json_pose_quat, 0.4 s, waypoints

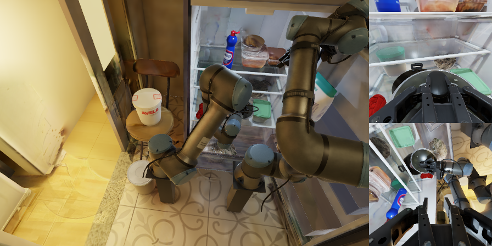R 298 -271 859, 21 47 -86, -95 29 -7, 36. L 434 -173 469, 94 -20 -28, -20 -98 0, 29. Camera -538 38 1384, 64 9 -77, 14 -99 0
{"right": {"position": [0.298, -0.271, 0.859], "rotation": [0.235, -0.581, 0.768, 0.131], "gripper": 0.036}, "left": {"position": [0.434, -0.173, 0.469], "rotation": [0.061, 0.796, -0.082, 0.596], "gripper": 0.029}}

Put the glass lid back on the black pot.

{"left": {"position": [0.472, -0.118, 0.417], "rotation": [0.061, 0.796, -0.082, 0.597], "gripper": 0.000}}
